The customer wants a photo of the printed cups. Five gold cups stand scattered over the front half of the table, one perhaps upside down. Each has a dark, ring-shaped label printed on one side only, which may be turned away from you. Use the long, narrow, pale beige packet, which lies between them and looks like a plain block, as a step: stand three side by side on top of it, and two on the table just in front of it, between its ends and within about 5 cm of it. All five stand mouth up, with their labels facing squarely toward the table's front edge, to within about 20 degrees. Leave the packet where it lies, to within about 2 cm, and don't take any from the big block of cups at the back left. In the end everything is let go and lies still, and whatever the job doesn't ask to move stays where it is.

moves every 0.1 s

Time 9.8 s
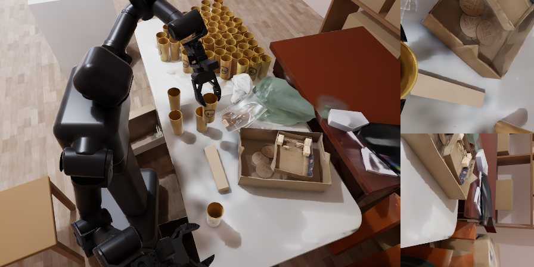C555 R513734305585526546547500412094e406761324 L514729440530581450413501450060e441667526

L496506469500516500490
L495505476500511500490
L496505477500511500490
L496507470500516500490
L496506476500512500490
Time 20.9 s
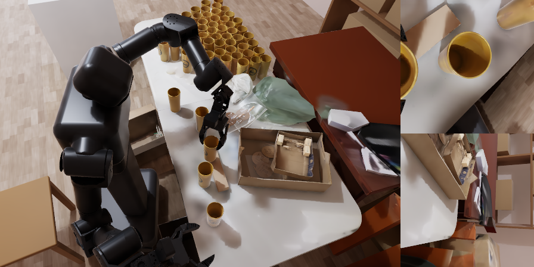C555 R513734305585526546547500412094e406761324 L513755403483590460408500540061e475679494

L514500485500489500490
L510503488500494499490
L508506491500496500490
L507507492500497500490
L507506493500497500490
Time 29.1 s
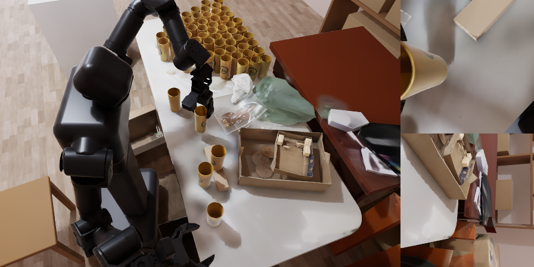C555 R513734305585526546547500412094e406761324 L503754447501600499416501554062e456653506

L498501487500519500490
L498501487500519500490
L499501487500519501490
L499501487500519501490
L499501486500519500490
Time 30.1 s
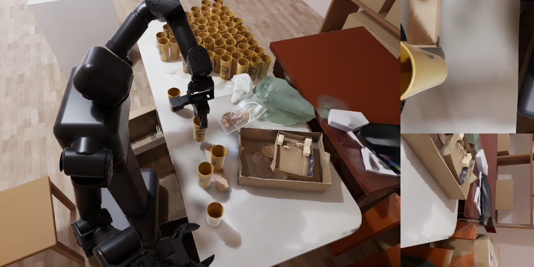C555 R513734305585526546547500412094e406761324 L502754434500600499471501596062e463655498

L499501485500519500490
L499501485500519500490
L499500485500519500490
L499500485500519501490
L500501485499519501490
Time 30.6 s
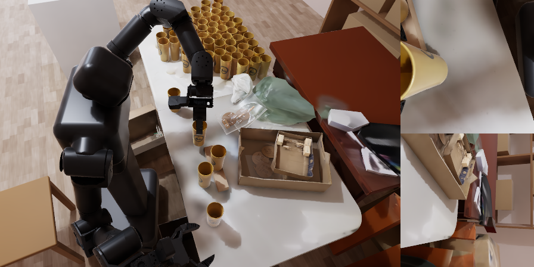C555 R513734305585526546547500412094e406761324 L501754427499600500506500600062e468657492

L500501485499519500490
L499501485500519500490
L498501484500520500490
L499502484500519500490
L498502484499519501490
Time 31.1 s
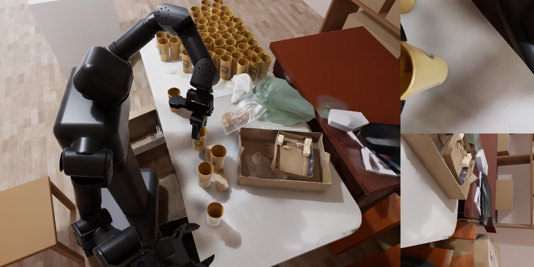C555 R513734305585526546547500412094e406761324 L501755420500600500540500592062e473660483

L498502485499519501490
L499502485500519500490
L498503484500519500490e511517485
L498504484499519501490e511521486
L497505484499519501490
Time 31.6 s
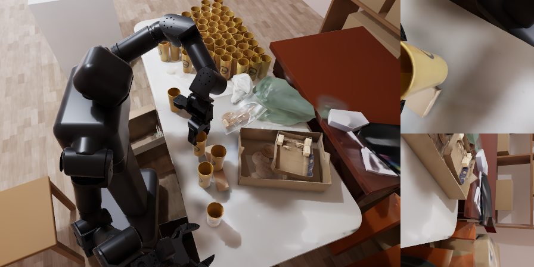C555 R513734305585526546547500412094e406761324 L501757414500600500569500572062e478667475

L497505484499519501490
L497506485499519501490
L497507486500519501490
L496510489500513501490
L496511492499506501490
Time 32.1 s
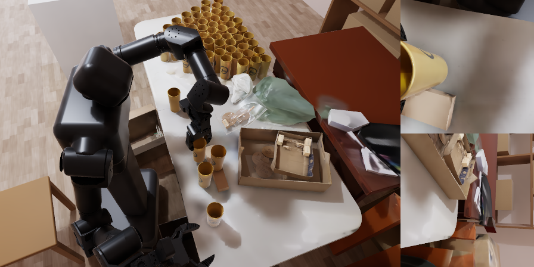C555 R513734305585526546547500412094e406761324 L501761408500600501587500549062e481674468

L498511496499503501490
L498509496500503501490
L497507496
L497506496500502500490e500497496
L499505498e499495497
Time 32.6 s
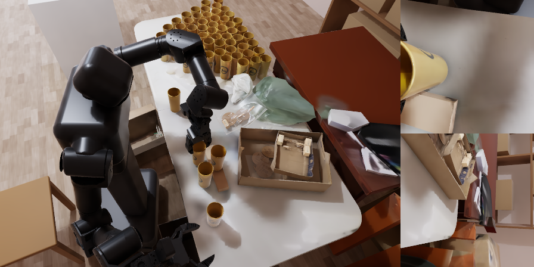C555 R513734305585526546547500412094e406761324 L500765407499600500589500546062e482677467

L499504499500502500490
L499505498
L498505498
L498502498
L499500498e499496497
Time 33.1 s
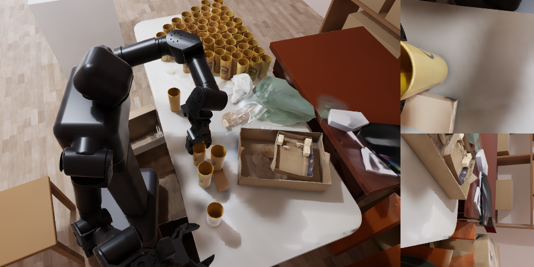C555 R513734305585526546547500412094e406761324 L500767407499600500589501545062e482678466

hold
hold
hold
hold
hold
hold
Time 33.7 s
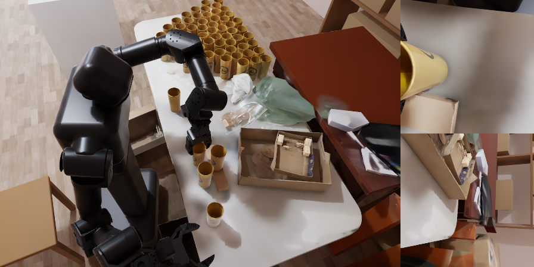C555 R513734305585526546547500412094e406761324 L500767406499600500589501545062e482677466

hold
hold
hold
L500500500500501500525
L500500500500501500525
L500482500500500500521
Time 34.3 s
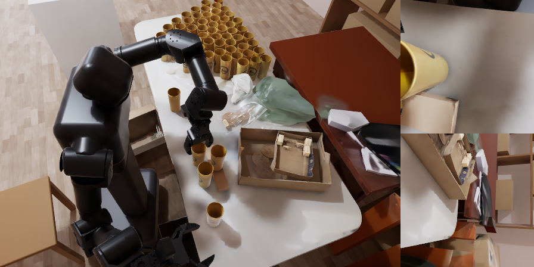C555 R513734305585526546547500412094e406761324 L500766407499600500590501544080e482676466

L501465500500500500509
L505473500
L503491500e497488498
Le498494498
L502500501
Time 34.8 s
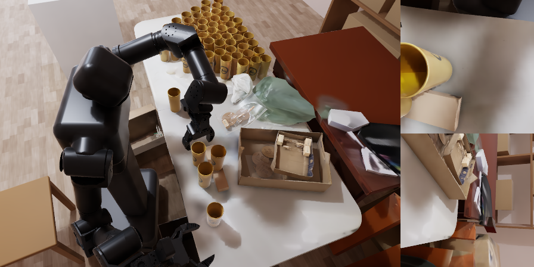C555 R513734305585526546547500412094e406761324 L500758407499600500590501544086e480669466

hold
hold
L503500503500499500500e500500502
L507499513500494500500e499498510
L513498528501488499500e497496523
L518497543501482499500e494494534
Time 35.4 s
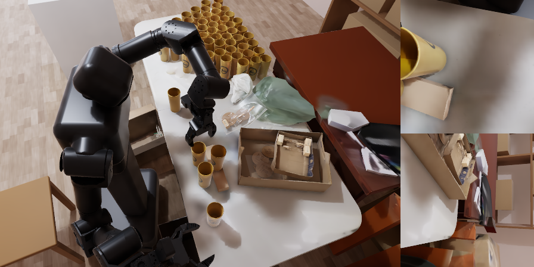C555 R513734305585526546547500412094e406761324 L504757414500600501584500555086e479669472

L518496554501477499500e491494544
L518496566502471500500e486494551
L512496574502467502500e480495556
L505496581502464503500e474497560
L495497582502462505500e467501561
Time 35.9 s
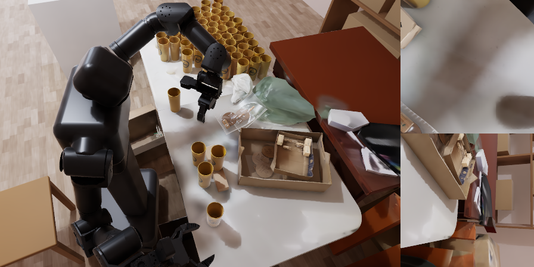C555 R513734305585526546547500412094e406761324 L509755449496600503541499591086e469667498

L483499580501461509500e462505559
L471502575500461512500e458509555
L462503567500462515500e455513550
L455504554498466518500e454517544
L452504542495469519500e455520537
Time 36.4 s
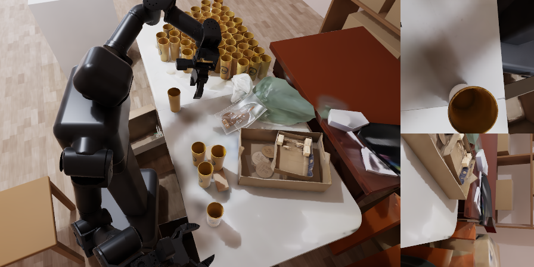C555 R513734305585526546547500412094e406761324 L491755483471595491475502597086e447673523

L451504530494473519500e457521531
L455503520493478518500e462520524
L463501511493484515500e469518517
L472501506494489511500e477514511
L483500502496494507500e486509506
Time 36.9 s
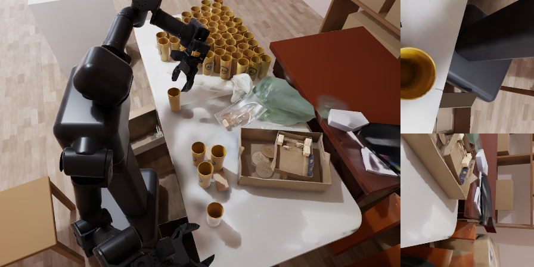C555 R513734305585526546547500412094e406761324 L472756490453582469446501584086e431682533

L494500501499497503500e495503502
hold
hold
hold
hold
L494511496e498503501
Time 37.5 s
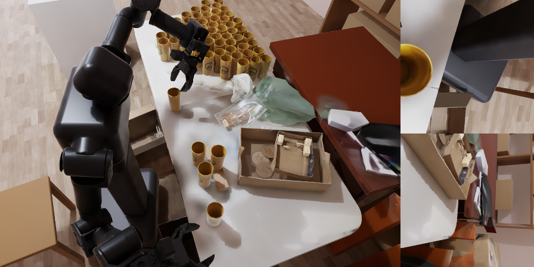C555 R513734305585526546547500412094e406761324 L471757490452582467445501583086e430683534

L483529489e495509503
L478533488e494511503
L486517493e497506502
L496504498
hold
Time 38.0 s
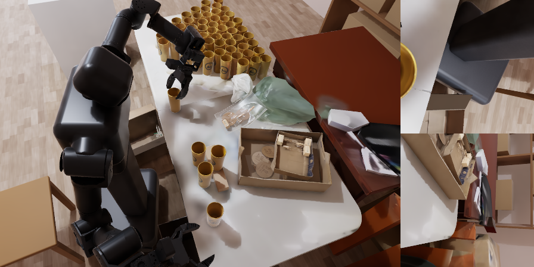C555 R513734305585526546547500412094e406761324 L465766487452581467444501583086e428685535

hold
hold
L500500500500500500462
L500500500500500500462
L500500500500500500468
L500500500500500500485
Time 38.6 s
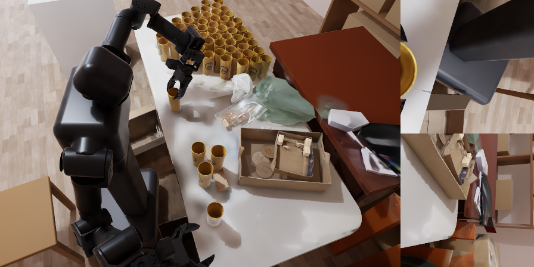C555 R513734305585526546547500412094e406761324 L465766487452581467444501583060e428685535

L500500500500500500489
L500500500500500500489
L500500500500500500489
L500490500
L500480500
L501485499
L501495499
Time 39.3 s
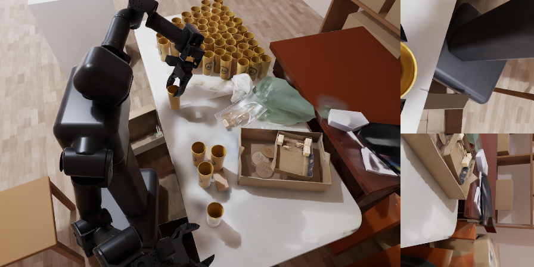C555 R513734305585526546547500412094e406761324 L465761487452581467444501583060e427685535

hold
hold
L504497495499499500490e503498499
L517492482498494500490e512491496
L535486465498488500490e524483490
L549481450498484500490e535477484
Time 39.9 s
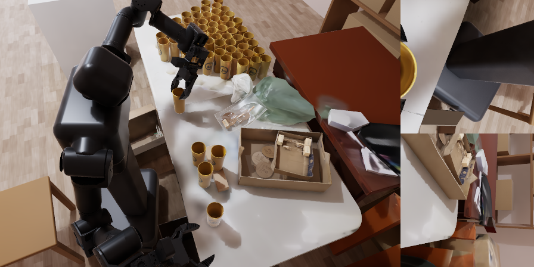C555 R513734305585526546547500412094e406761324 L475756476457580458434503575060e433681532

L558481436497481500490e543474477
L562484425498480500490e548474469
L561490420499479500490e549476462
L555496418501480500490e548479457
L544504422503482501490e544484454
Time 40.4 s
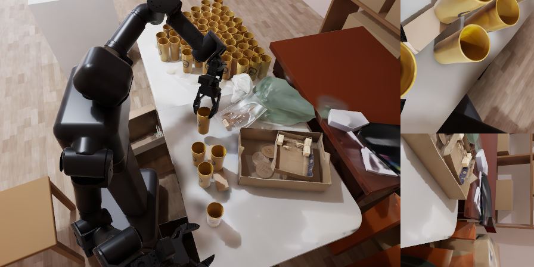C555 R513734305585526546547500412094e406761324 L507751437477579443410504543060e456669516

L531509428503485501490e538489454
L520512441504488501490e530494459
L511512456504491501490e521497467
L505508473503495501490e513499479
L501503490e505500491
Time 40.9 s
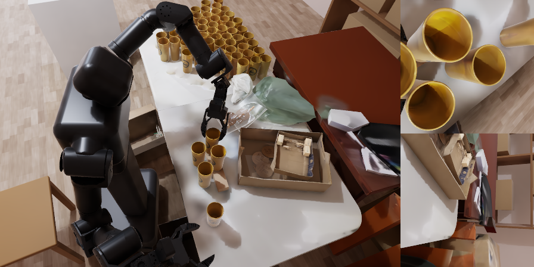C555 R513734305585526546547500412094e406761324 L515756414485582444404500527060e468666499

L501500497
hold
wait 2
L500502499
L500504499
L500505500499501500490
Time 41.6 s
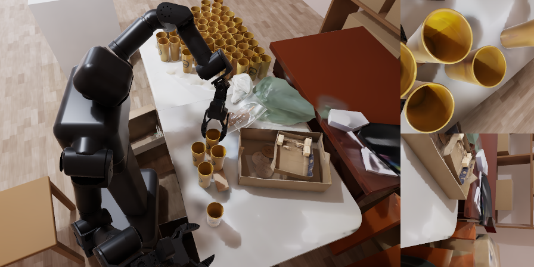C555 R513734305585526546547500412094e406761324 L515757414485582444404501527060e469666499

L500505500
L500504501
L500502501
hold
hold
hold
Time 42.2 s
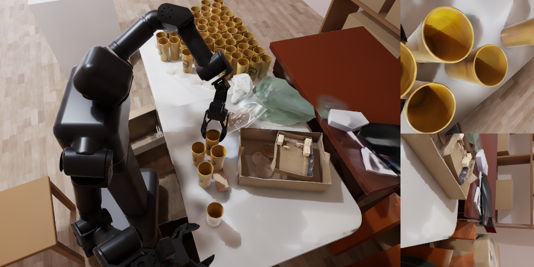C555 R513734305585526546547500412094e406761324 L515758414485581444404501527060e469667499

L500500501500500499527
L500500501500500499527
L500500500500500500522
L500500500500500500510
hold
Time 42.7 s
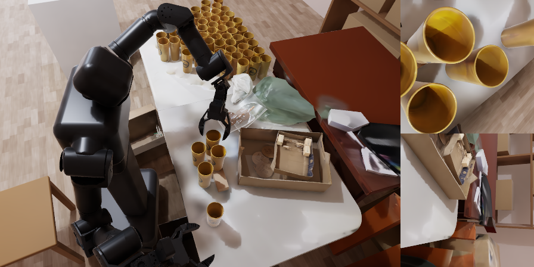C555 R513734305585526546547500412094e406761324 L515758414485581444404501527086e468667500

hold
hold
L503494514e494498508
L509479549e479492527
L511463587501498499500e460489545
L505458604501497499500e448491552
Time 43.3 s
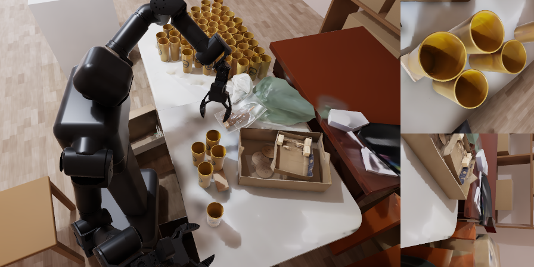C555 R513734305585526546547500412094e406761324 L516748438484582445404500528086e459665510

L492463592e450498545
L490478560499499500500e465502529
L496490523e486502511
L500498505
hold
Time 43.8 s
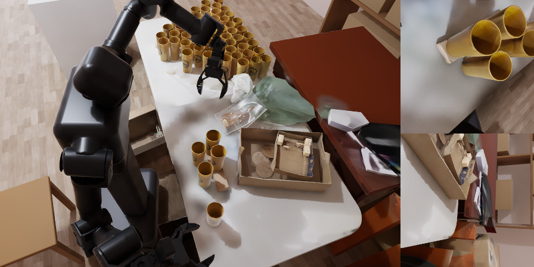C555 R513734305585526546547500412094e406761323 L512740459484581444404500527086e446665521

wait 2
R500500499499500500500e499499498
R501499496496499500500e498497492
R501498493491498501500e496493484
R502498490487496501500e493489476
R503497489483494501500e491484469
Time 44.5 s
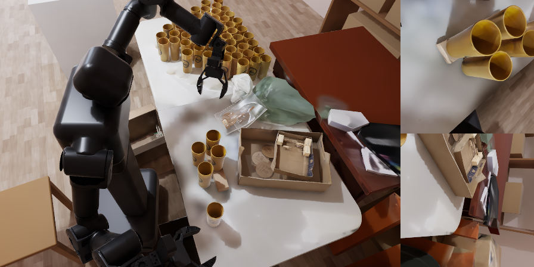C555 R514733302583532545551487415094e404757316 L512740459484581444404500527086e446665522

R505497488480493502500e491479464
R506495488477491502500e492474460
R508495490475489503500e493468457
R509496493473487503500e496462456
R511496498471485503500e499456456
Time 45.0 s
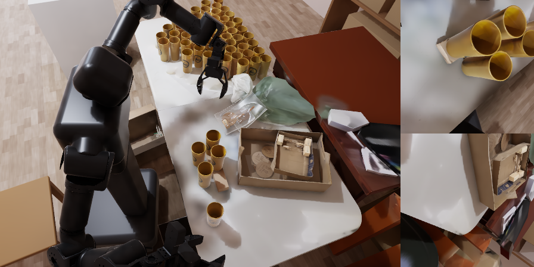C555 R518730298574554541566455440094e403741295 L512740459484581444404500527086e446665522

R512498502471482504500e504451457
R513500508471479505500e510446460
R513504513471477506500e516443465
R512508519472475506500e522442471
R511512523473474507500e528442477
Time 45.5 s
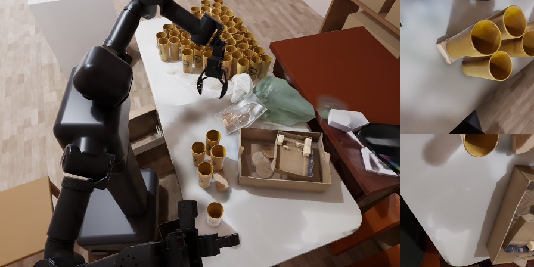C555 R524730306553578533582443501094e411714277 L512740459484581444404500527086e446665522

R508517526474473508500e534443484
R505520530476471509500e539446491
R502524531479471510500e542451497
R499526530480471510500e544456504
R495527530482471510500e545462509
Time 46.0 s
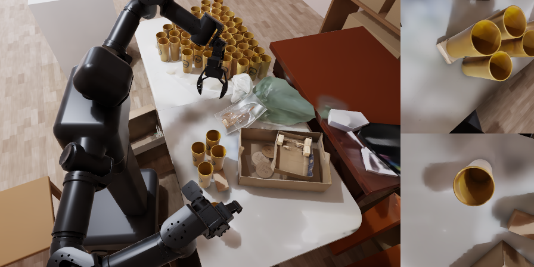C555 R525741321526595519571468563094e431688275 L512740459484581444404500527086e446665522

R492527529485473510500e544468513
R490526525486475510500e542473516
R489523523488477510500e539478518
R489522520490479509500e535484519
R489519517492482508500e529489517
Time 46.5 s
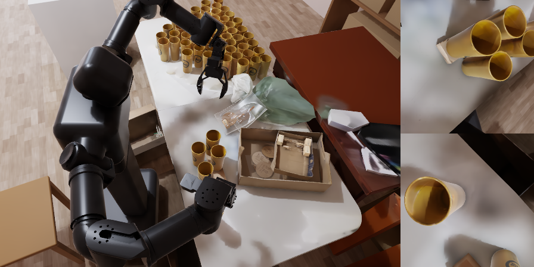C555 R519752334506600504540494592094e450676283 L512740459484581444404500527086e446665522

R490516513494486507500e523492515
R493511509496490505500e516495511
R496507504498495503500e509497506
R498503502e503499502
hold
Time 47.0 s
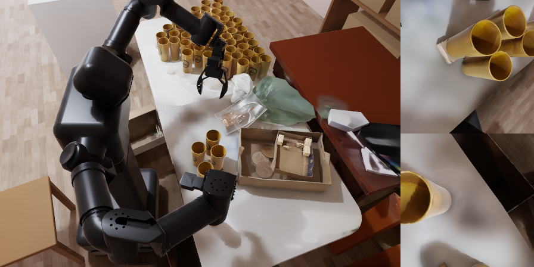C555 R516756337499600499529501596094e457674288 L512740459484581444404500527086e446665522

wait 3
R500513500e503503501
R501535500e507509503
R499542498e508511503
R497524498e504507501
R499506499
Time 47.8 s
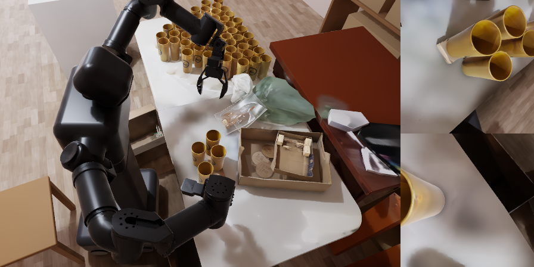C555 R516768337499600499529501596094e459677289 L512740459484581444404500527086e446665522

hold
hold
hold
R501500499500500499460
R501500499500500499460
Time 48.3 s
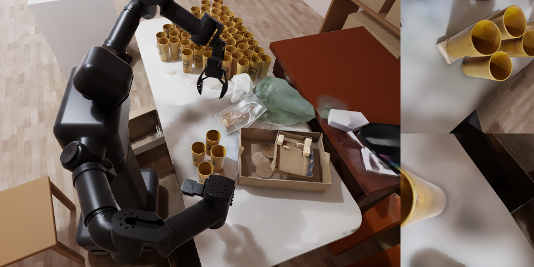C555 R517768336500600499529501596084e459677288 L512740459484581444404500527086e446665522

R500500500500500500460
R500499501500499500472
R500499500500499500488
R500500500500500500488
R501500500500500500488
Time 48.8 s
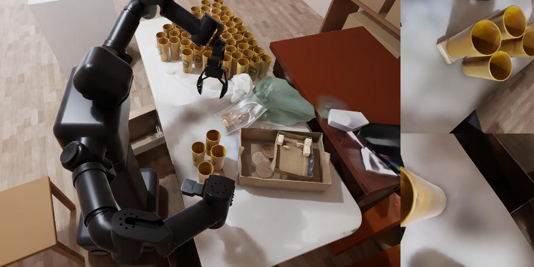C555 R517768336499600499528501596061e459677288 L512740459484581444404500527086e446665522

R500494501
R499488501
R500484501
R500488501
R500494501
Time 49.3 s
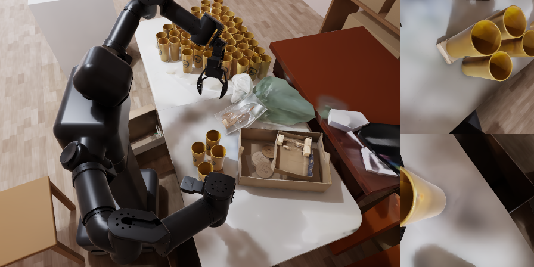C555 R516763337499600499528502596061e458676288 L512740459484581444404500527086e446665522

hold
hold
hold
R501499506500506500490
R503498511500512500490
R502498513500512500490
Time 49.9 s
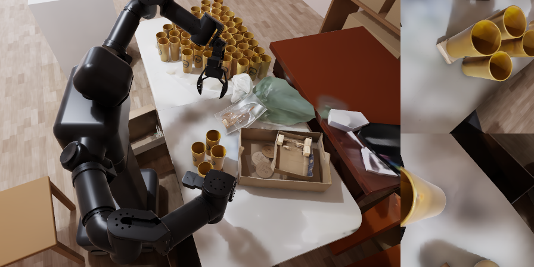C555 R517762340499600499539501592061e458675288 L512740459484581444404500527086e446665522

R502497514500512500490
R503497515500512500490
R503497514500512500490
R502497514500512500490
R502497514500512500490
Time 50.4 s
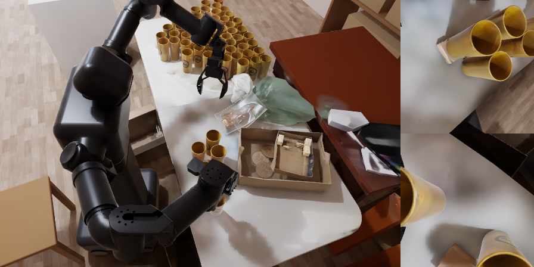C555 R518761347499600499559501580061e460674290 L512740459484581444404500527086e446665522

R503497514500512500490
R503497514500512500490
R502498515500513500490
R502498515500512500490
R502499514500512500490
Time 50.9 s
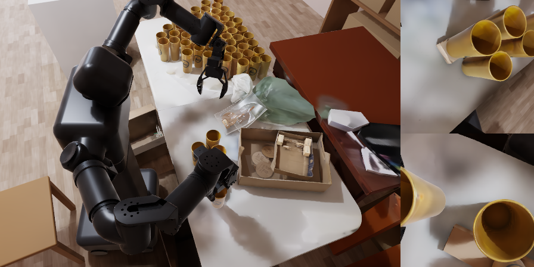C555 R520759354499600500577501564061e464672294 L512740459484581444404500527086e446665522

R503498514500513500490
R502498514499512500490
R502498515500512500490
R502499515500512500490
R503499514500512500490
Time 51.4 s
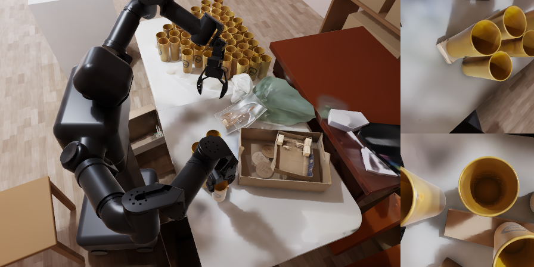C555 R521758361499600500590501544061e469670299 L512740459484581444404500527086e446665522

R503498515500512500490
R503498515500513500490
R503498514500512500490
R503499514500512500490
R504499514500512500490
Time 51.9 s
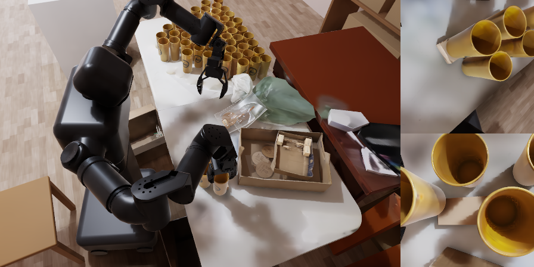C555 R523757368498600501598502522061e474669306 L512740459484581444404500527086e446665522

R504499513500511500490
R503499508500507500490
R502500508500507500490
R502501509500509500490
R502500511500508500490
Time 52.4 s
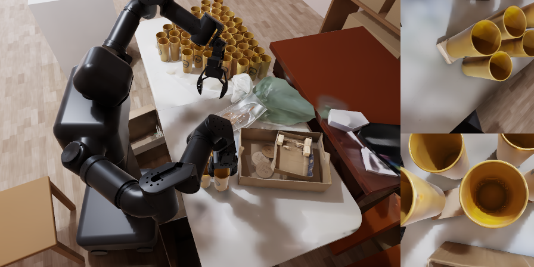C555 R524757373498600501600502506061e478671312 L512740459484581444404500527086e446665522

R503500509500507500490
R502500508500506500490
R502502506500505500490
R502504506500503500490
R501504505500502500490
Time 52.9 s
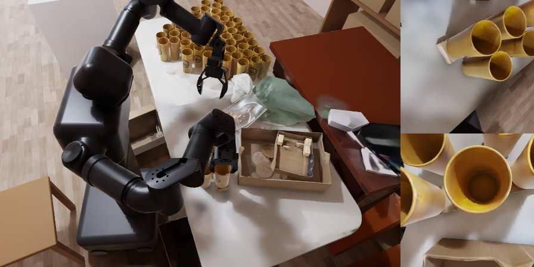C555 R525757376499600501600501497061e481672316 L512740459484581444404500527086e446665522

R500504504
R501503504500502500490
R501504504e502496507
R501503504500502500490e502494507
R503502502
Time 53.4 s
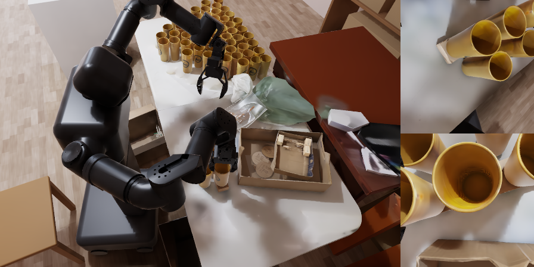C555 R525758379499600501600502494061e482672319 L512740459484581444404500527086e446665522

R502502503500502500490
R501503503500502500490
R501503504500502500490
R501504504e502496508
R501504504500502500490e502494508
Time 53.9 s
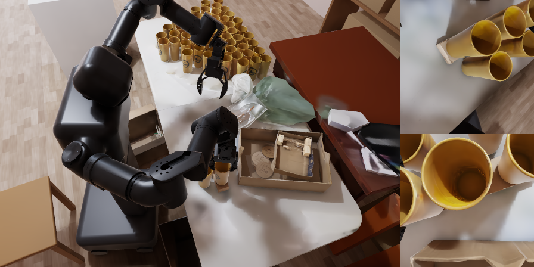C555 R525760381498600502600502491061e483672321 L512740459484581444404500527086e446665522

R502502501
hold
hold
hold
hold
R500500500500501500526
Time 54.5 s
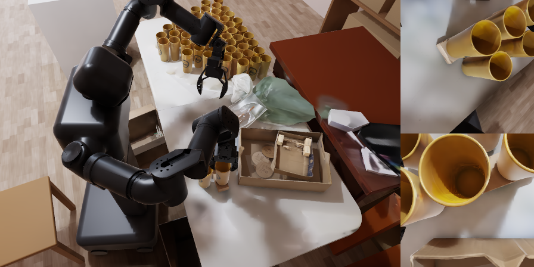C555 R526760381499600501599501490062e483671322 L512740459484581444404500527086e446665522

R500500500500501500526
R500494501500500500522
R500488500500500500510
R501484500e495481503
R501484499e495480504
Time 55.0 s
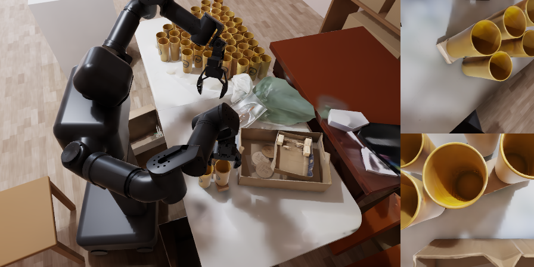C555 R525756381498600502599502490087e482668323 L512740459484581444404500527086e446665522

R503483498
R502490499
R501490500
R500488499
R501484500
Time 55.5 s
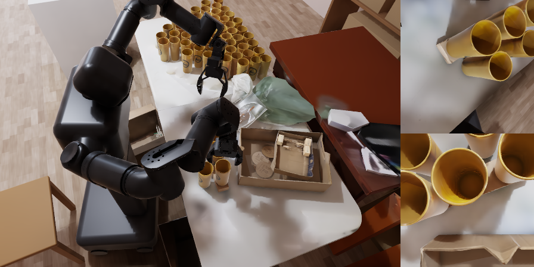C555 R525750381498600502599502489087e481663323 L512740459484581444404500527086e446665522

R501484499e494483504
R501484499e493482505
R503489498
R501496499
hold
